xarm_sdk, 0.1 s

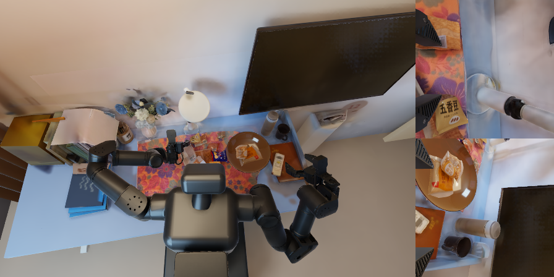R 271 -454 275, 76 30 -58, 38 -93 2, 108. L 469 157 76, 63 -1 -78, 4 -100 5, 74. Camera -154 -27 1282, 47 1 -88, 0 -100 -1
right.set_servo_cartesian([271.1, -454.4, 275.3, 178.0, -54.8, 23.8])
right.set_gripper_position(850)
left.set_servo_cartesian([468.6, 157.1, 75.8, 176.3, -38.9, 4.6])
left.set_gripper_position(581)

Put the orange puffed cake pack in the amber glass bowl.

left.set_servo_cartesian([473.1, 222.2, 68.3, 180.2, -39.2, 6.3])
left.set_gripper_position(593)
